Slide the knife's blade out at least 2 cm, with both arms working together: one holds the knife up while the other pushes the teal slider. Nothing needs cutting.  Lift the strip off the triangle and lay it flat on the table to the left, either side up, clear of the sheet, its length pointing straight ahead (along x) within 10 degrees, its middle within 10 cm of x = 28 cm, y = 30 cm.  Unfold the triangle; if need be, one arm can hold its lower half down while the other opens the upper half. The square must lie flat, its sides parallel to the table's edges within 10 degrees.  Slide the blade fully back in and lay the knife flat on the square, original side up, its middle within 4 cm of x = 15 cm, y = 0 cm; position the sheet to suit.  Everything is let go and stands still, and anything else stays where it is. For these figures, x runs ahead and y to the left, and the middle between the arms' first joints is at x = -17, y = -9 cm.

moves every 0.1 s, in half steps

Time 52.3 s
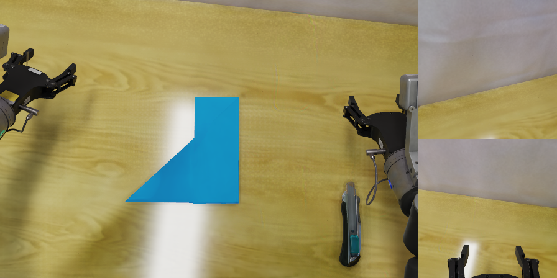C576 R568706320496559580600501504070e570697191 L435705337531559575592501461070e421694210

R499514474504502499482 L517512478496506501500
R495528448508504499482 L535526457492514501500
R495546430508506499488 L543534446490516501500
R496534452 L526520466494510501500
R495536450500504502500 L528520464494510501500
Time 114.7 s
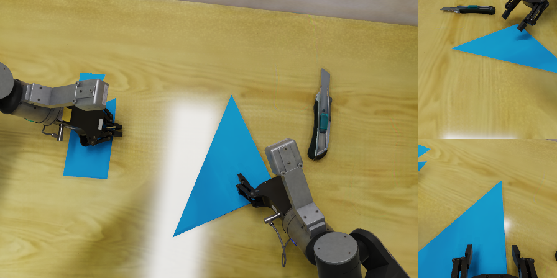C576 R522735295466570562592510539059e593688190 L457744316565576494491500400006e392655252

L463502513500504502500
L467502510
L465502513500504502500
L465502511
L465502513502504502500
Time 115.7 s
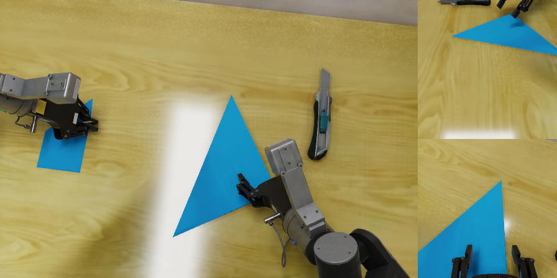C576 R522735295466570562592510539059e593688190 L447744318564577491486499401006e393654254

L509472505e493478505
L505478507
L503486510
L503490508
L503490508
L503490508
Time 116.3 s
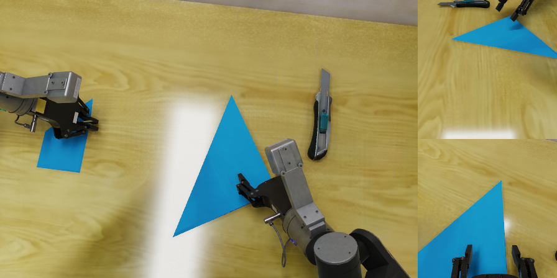C576 R522735295466570562592510539059e593688190 L447741318563577491486499401006e391652254

L503490508
L503492506
L503496506
L503498504
hold
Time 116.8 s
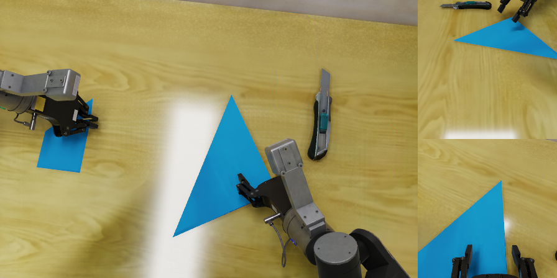C576 R522735295466570562592510539059e593688190 L447740319564577491486500401006e391652254

hold
hold
R500504500 L531494494499498496494
R500508498 L559488488499494494494
R500510498 L564490481499492494500
R500510498 L562490482499492494500
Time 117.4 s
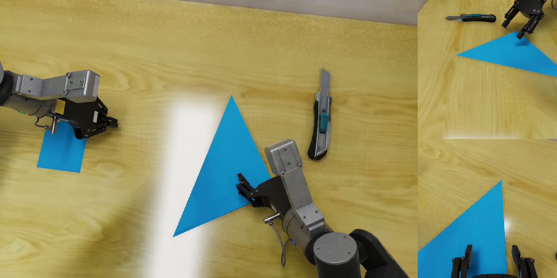C576 R522736295466570562592510539059e593688190 L459738318567574495491501400000e391652253

R502512498 L564490479497492494500
R502512498 L564490481497492494500
R501512496 L564492481499492494500
R499512496 L566490481499492494500
R499514496 L564490479499492494500
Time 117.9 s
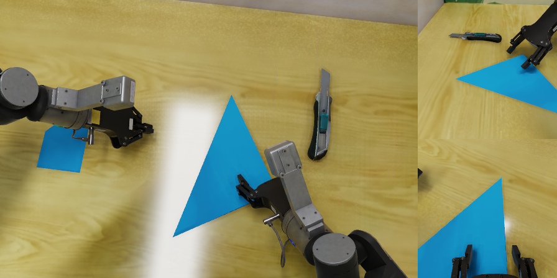C576 R522737295466570562592510539059e593688190 L474735314571570499498500400000e390652252

R502512498 L566492477499488494500
R502510498 L567496473499482492500
R500508498 L561498472499484492500e499522480
R500508498 L552504469499478494500e496524472
R500508498 L554506469501470492500
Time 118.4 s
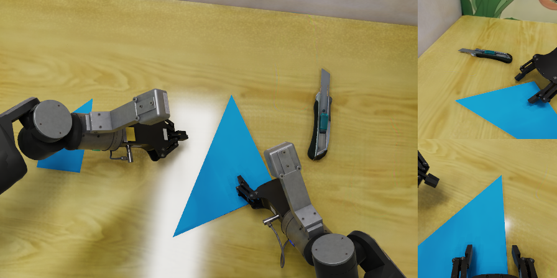C576 R522739295466570562592510539059e593688190 L492733310575565515518502402000e390657247

R500508498 L549510455499468490500
R500510498 L537514459499468492500
R500510498 L533516459499468494500
R500510498 L535516461499468492500
R500506498 L524510469499484494500
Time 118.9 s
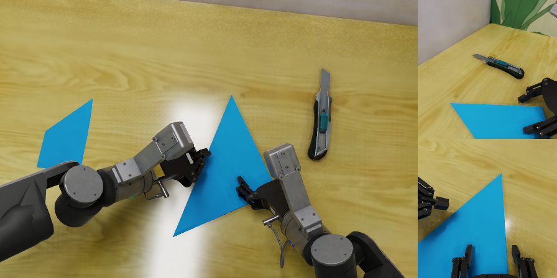C576 R522741295466570562592510539059e593688190 L501735303572559537546501411000e390663241

R500504498 L517518476497490496500
R500504500 L511524489500488498500
R500506500 L514526482500490498500
R500506498 L508524485500492500500
R500504498 L506516487
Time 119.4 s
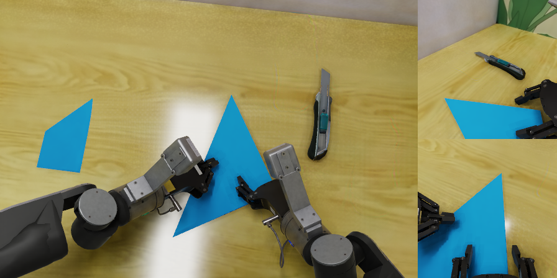C576 R522741295466570563592510539059e593688190 L504739300569557544554500416000e392668239

R500506498 L503514494
R500506498 L500516498
R500508498 L497518496e505512489
R502508498 L499520494e505512489
R501508496 L497518496
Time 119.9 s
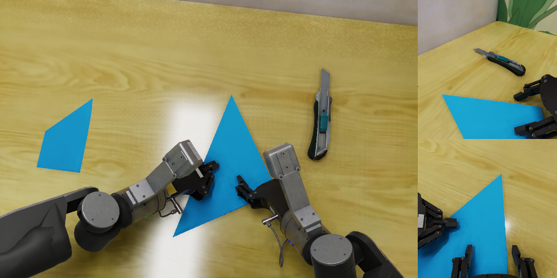C576 R522741296466570563592510539059e593688190 L504743300569557544554500416000e393670238

R501508496 L500512498
R501508496 L499508496
R501508496 L497508496
R501508496 L497508496
R501508496 L497508496
R501508496 L497508496
R501508496 L497506496
R501508496 L497506496
R501508496 L497506496
R501508496 L497506496
R501508496 L497506496
R501508496 L497506496
R501508496 L497506496
R495504491 L497506496
R488502483 L497506496
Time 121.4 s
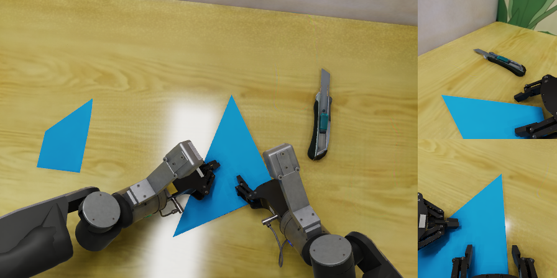C576 R521741295466570563592510538059e593688190 L504743300569557544554500416000e394670238

R486498484 L497506496
R489496489 L497506496
R491490493 L497506496
R489484495 L497506496
R488480500497510508500 L497506496
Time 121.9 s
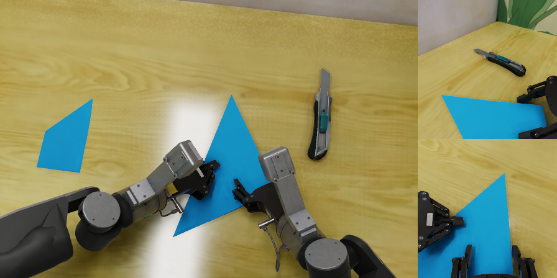C576 R520740294467571563592510537060e591689188 L504743300569557544554500416000e394670238

R488476504494522517500 L497506496
R485472506495526521500 L497506496
R485472506495526521500 L497506496
R486476504495526521492 L497506496
R488478504497526521492 L497506496
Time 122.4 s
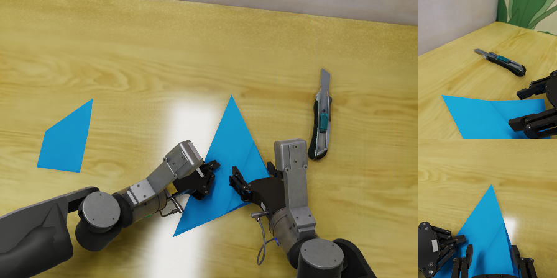C576 R519734296472569567596524516058e580693183 L504743300569557544554500416000e394670238

R492484497497524521487 L497506496
R491488493497524521491 L497506496
R495494491497526521487 L497506496
R503492494500528518491 L497506496
R507496491500528518487 L497506496
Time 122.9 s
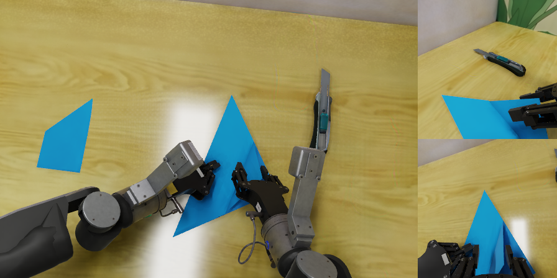C576 R518731295477564573590542492037e569693175 L504743300569557544554500416000e394670238

R509500489500526518491 L497506496
R511502491502526518488 L497506496
R511502491502528518491 L497506496
R511506492502528518487 L497506496
R511508494504526518491 L497506496
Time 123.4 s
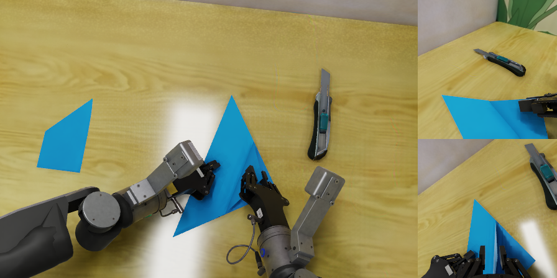C576 R521731294485559580578557473018e561691167 L504743300569557544554500416000e394670238

R511512494501516510487 L497506496
R511514494498506502491 L497506496
R512506498500502500489e523500503 L497506496
R508504499500500500494e527500507 L497506496
R504500501 L497506496
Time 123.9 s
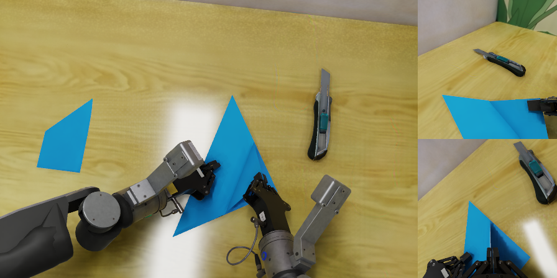C576 R522733293487558580575559470000e562690166 L504743300569557544554500416000e394670238

R504500501 L496506497
R504500501 L496506497
R504500501 L496506497
R504500499 L496506497
L496506497
L496506497
L496506497
L496506497
L496506497
L496506497
L496506497
L496506497
L490482515498498500500
L482460535496498499500
L480444551
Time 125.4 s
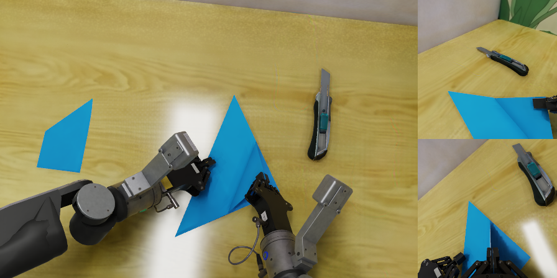C576 R523733293487558580575558469000e563690166 L502742301569559542554497416000e393668238

L480440563496498488536
L476446564489496479536
L472456564492494483527
R489478508499492494500e511510519 L472458564490496483508
R480456517496486486500e509518537 L470458566485496478500
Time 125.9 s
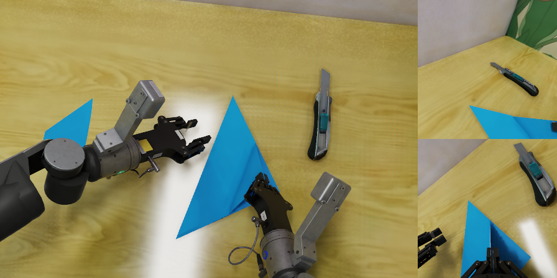C576 R523732293487561578578555470000e564691168 L496731315577553536554478419035e390663241

R479452521498488488500 L472464562490494483500
R473450526500484488500 L474464560490494483500
R467454525498476484500 L474460562485496478500
R471456526501482490500 L475464558490494483500e509508509
R471460526503482490500 L477464557490494483500e513512510
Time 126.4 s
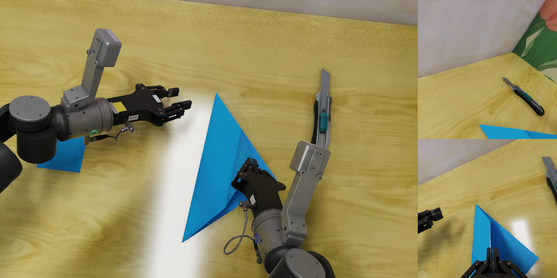C576 R517723298483565574588543482000e563695178 L488725327583546532552459425035e392663244

R465464523500474486500 L478460559485496478500
R471466522501480490500e507514556 L477466555490494483500
R471468522503480492500e509510555 L477462557490494483500
R466472519502474486500 L478460559483496478500
R474478516502480488500 L478462559489496481500
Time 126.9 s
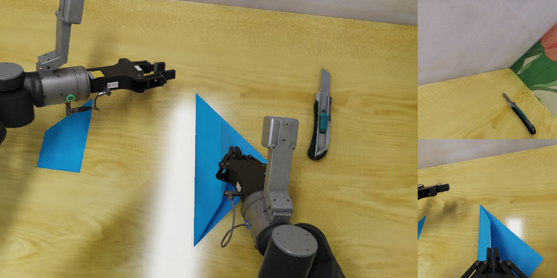C576 R510718301477568569594533499000e564698190 L482720338588538528547441434035e395665248

R472478514505478489500 L478462559490494483500
R465484509502474488500 L476460562485494480500
R473486508503480490500 L479462555490496483500
R469484508505476489500e532496558 L492476533499498490500
R461484507504468485500e542492573 L502484514
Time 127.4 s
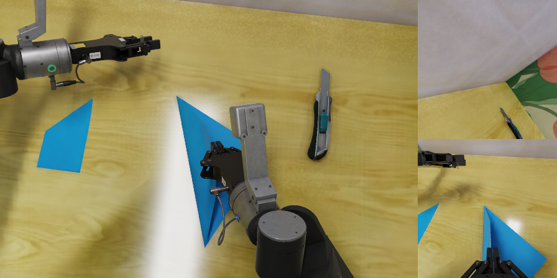C576 R501714303469570564595523521000e568698202 L477714349591529528540429443035e401665255

R467484510508466481500 L507490505
R467484508508466483500 L507488505
R468490500508464485500 L505488505
R470490500508464485500e559466579 L505488505
R475494497508466485500e565456582 L504490503
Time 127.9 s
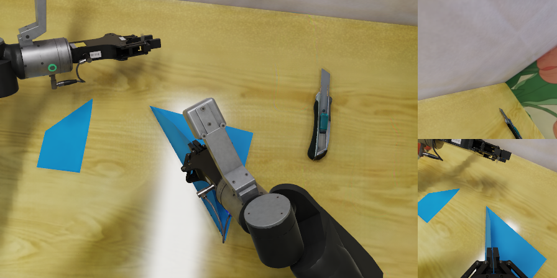C576 R493712302459572557586509551000e578694218 L477714349592529528540429442035e401665256

R480492503512466484500 L504494501
R483494496507480491514 L502496502
R489494495503494496512
R484496488500498498523e511484525
R482496484500498500515e516480530
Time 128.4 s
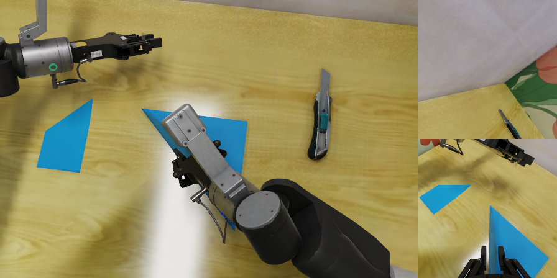C576 R489712301457572554580502560020e584688227 L477713349592528528540429442035e401665256

R475496481515494506523
R459500467526490515516
R449516450513492508524
R444524445500496500516
R435522452494498503523
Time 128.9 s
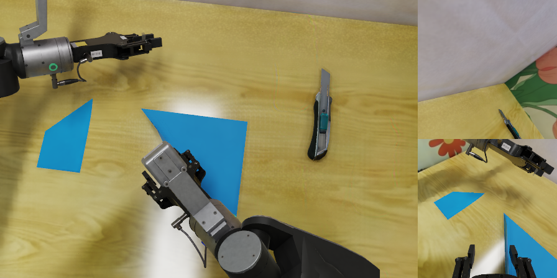C576 R479714293451563560578500563055e585688226 L477713349592528528540429442035e401665256

R433528454491496505516
R460518475494498503509
R469522482492498501500
R468530484490500501500
R467530482492498501500
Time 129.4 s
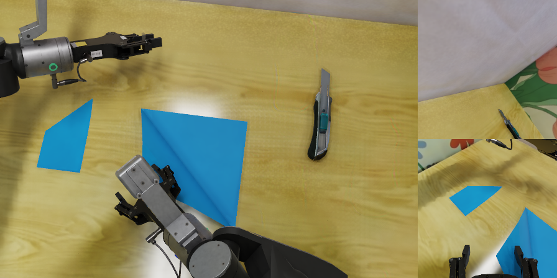C576 R469721287450566555577506563067e577692225 L477713349592528528540429442035e401665256

R476526485492498501500
R482524488494498501500
R485522490494500499500
R487518492
R487512492
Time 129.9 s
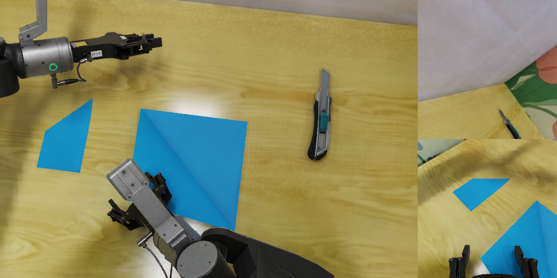C576 R466726286450569552577508563067e574693224 L477713349592528528540429442035e401665256

R491512493498498500500
R491512493
R491512495498498498500
R491512495
R494506497
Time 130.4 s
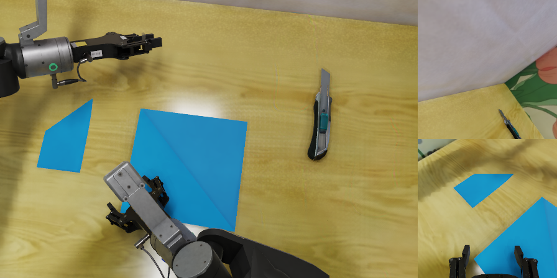C576 R465730285451570551577508563067e573693224 L477713349592528528540429442035e401665256

R496500499
R494498499
R494498499
hold
hold
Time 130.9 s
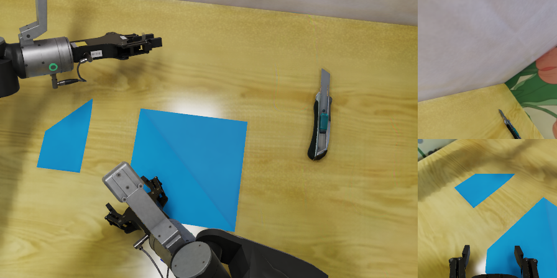C576 R464730284450570551577508564067e572694224 L477713349592528528540429442035e401665256

hold
R524490515500512500500
R551482532502524500500
R557482533502526500500
R557484531502526498500
R559482533502526498500
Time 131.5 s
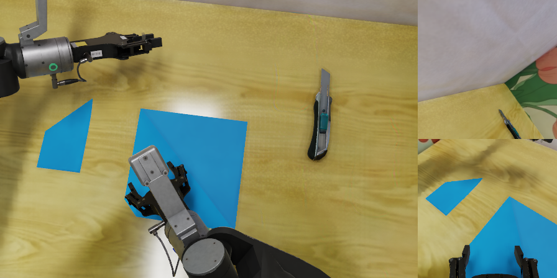C576 R476725292463570561588505547067e573695220 L477713349592528528540429442035e401665256

R555482531502524500500
R560488526502524500500
R566490524502526500500e499510460
R570492523502526498500e494510456
R570500513502524498485
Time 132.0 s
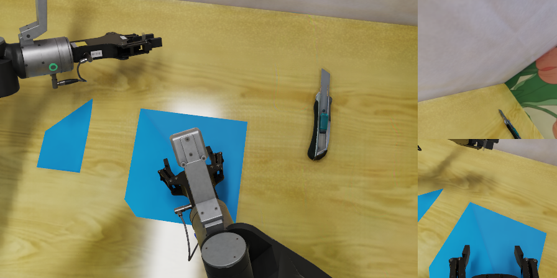C576 R491722299477568569596503529067e573696213 L477713349592528528540429442035e401665256

R571506507502522500485
R575510504502520498490
R549506504500512498500e501504464
R548510498500512500500e502502455
R561516492500516500500
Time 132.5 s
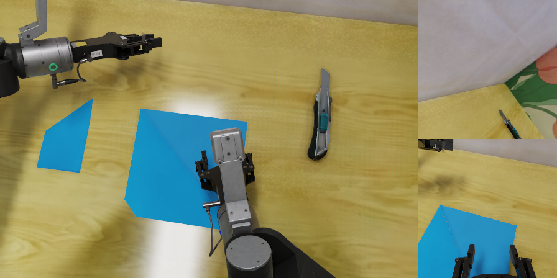C576 R507723301489567574599502513052e576696204 L477713349592528528540429442035e401665256

R575522490500516498500
R550514493500510498500
R550514493500510498500e509496462
R562514494502514500500e512494454
R575522490500516500500
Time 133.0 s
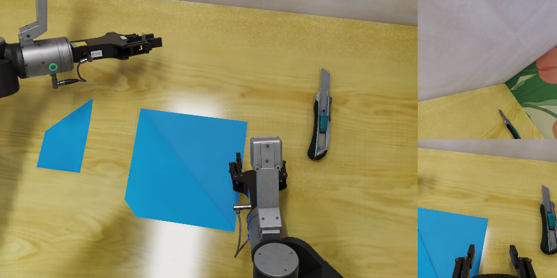C576 R522727300498566575600502501053e581694196 L477713349592528528540429442035e401665256

R549514491500510498500
R550512493500510498500
R562514494502514500500
R572518493502516498500e513488462
R549514491500510498500e504492469
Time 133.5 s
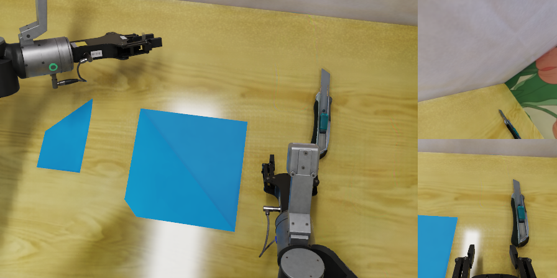C576 R537730299507565576600500490052e586692189 L477713349592528528540429442035e401665256

R539512491498508500500
R540510495500508500500
R538508497500508498500
R530508496500506498500
R526508497500506500500
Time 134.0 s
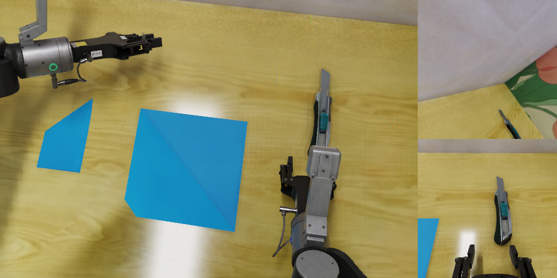C576 R544732298511564576599501485052e588690186 L477713349592528528540429442035e401665256

R522508495
R520508495500504498500
R518506496
R518506496500504498500
R518506498e496498488
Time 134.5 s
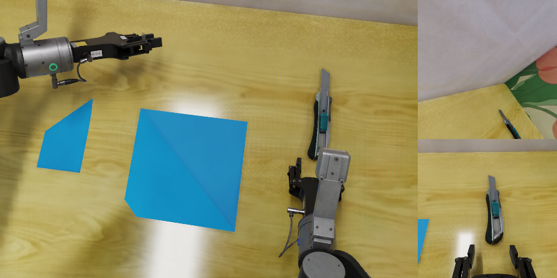C576 R548733298514564576598500482052e589689185 L477713349592528528540429442035e401665256

R514504498
R506504497
hold
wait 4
R506516515 L510486485497496494500
R508530533500498500500 L522474467494494489500
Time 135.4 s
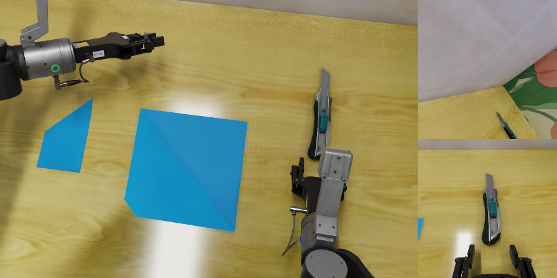C576 R550736299514565575598500482052e588689185 L479710348592525530539427443035e400665254

R509528541 L526474454492494487500
R509524539 L526476452492494485500
R505512524 L514486470495498491500
R504508518 L511490474495498495500
R503510520 L513484476495496493500
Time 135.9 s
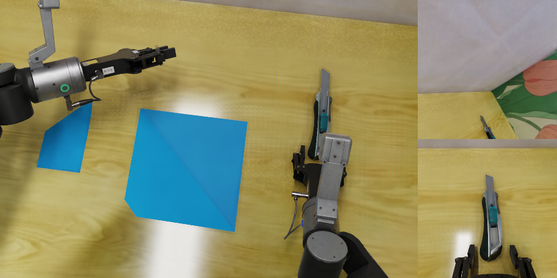C576 R551741306514564575598499482052e587691189 L485705340593518533533421449035e395666246

R503512520 L514486470497498490500
R502506512 L506494483
R499500506500498502460 L504496487497498496500
R498500502500498500460 L506492487497496496500
R500500500500500500460 L506494485497498496500
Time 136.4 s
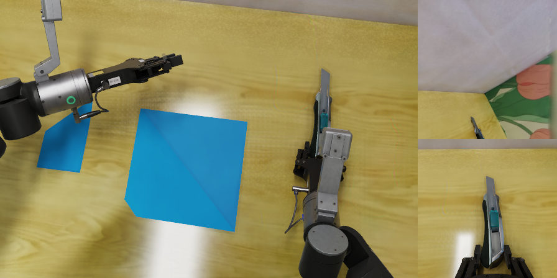C576 R551742308513564576598500483035e587691191 L488702335593513534530418451035e393666243

R502500500500500500466 L504494487
R502500500500500500466 L503494490498498498500
R500500500500500500466 L503494490497498496500
L505494489
L503496492498498498500
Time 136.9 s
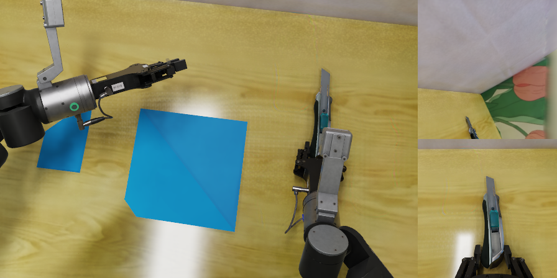C576 R552742308513564576598500483035e587691191 L489700333593511535528416453035e392666241

Le501506492
L498504498
hold
L500504498
hold
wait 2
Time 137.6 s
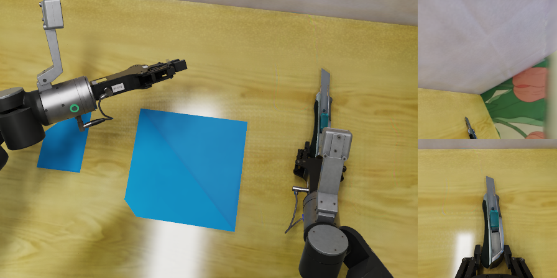C576 R552742308513564576598500483035e587691191 L489700333593511535528416453035e392667240

hold
hold
R478472505
R457444512504498501490
R432440521515490506490
R430456521521484507490
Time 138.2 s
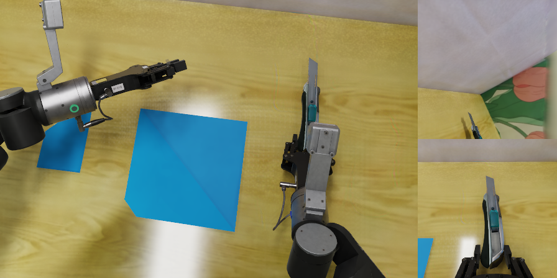C576 R543734310509560580599502487035e585693193 L489700333593511535528416453035e392667240

R437472514519486508490
R441478514519486506490
R432480517521482507490
R442482516519486508490
R444482516519486508490e486506504
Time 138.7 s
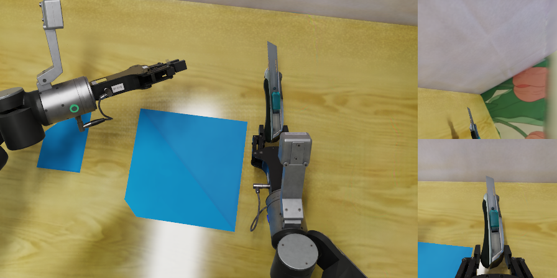C576 R527729314495545589600510501035e584693195 L489700333593511535528416453035e392667240

R434478517523482507490
R443482512519486506490
R445476513517486506490
R440466516521484507490
R442464516521486507490
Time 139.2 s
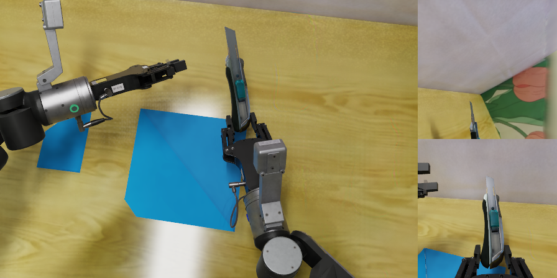C576 R513723317480527594598514517035e582694198 L489700333593511535528416453035e392667240

R436446517521484507490
R426422518525480509490
R453444514517488508490
R485480506506498503490e488504502
R496496503e491504495
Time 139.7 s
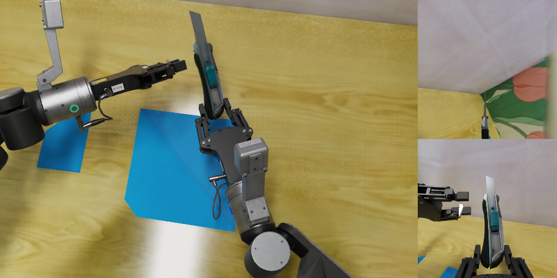C576 R502713320470514594595515528035e579695201 L489700333593511535528416453035e392667240

R498496500
R500496500
R500494500
R500494502
R500496500
hold
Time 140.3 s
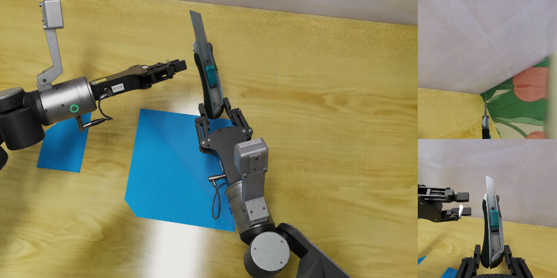C576 R502713320470514594595515528035e579696201 L489700333593511535528416453035e393667240

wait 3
L521504509500502500495
L541508519500502500495
L557506523
L557508523
L536504513500502498483
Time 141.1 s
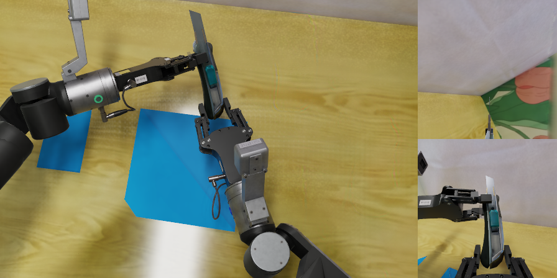C576 R502713320470514594595515528035e579696201 L498702337593511535528416453028e399672245

L515500504500502498483
L502498502500500500489
L504500499
L505506491
L508510483
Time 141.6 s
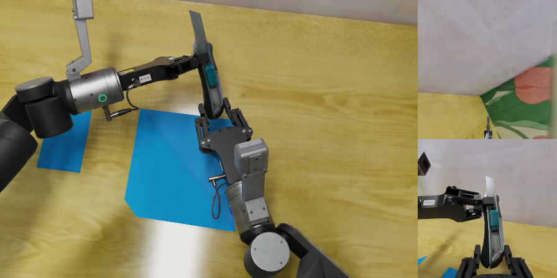C576 R502713320470514594595515528035e579696201 L500703337593511534527416453014e400672245

L509514477
L507516477
L507518475
L509520473
L509518475
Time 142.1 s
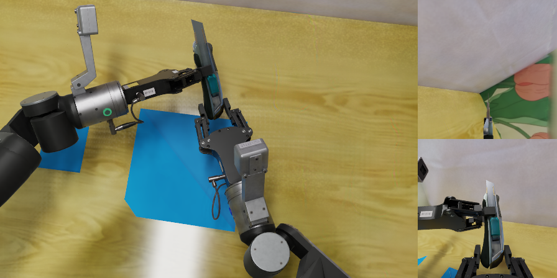C576 R502713320470514594595515528035e579696201 L501705333593511535527416453014e399673243

L507518477
L506516481
L504512487e503508490
L504510487e503508490
L504510485
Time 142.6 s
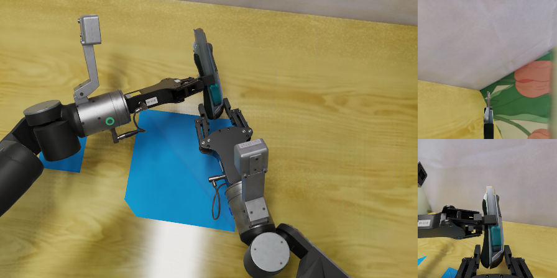C576 R502713320470514594595515528035e579696201 L502708329593511535527416453014e399674240

L506512485
L506510487
L505510489
L505508489
L505508489
L505508489
L505508489
L505508489
L505508489
L505508489
L505508491
L505508491
L505508489
L505508489
L505508491
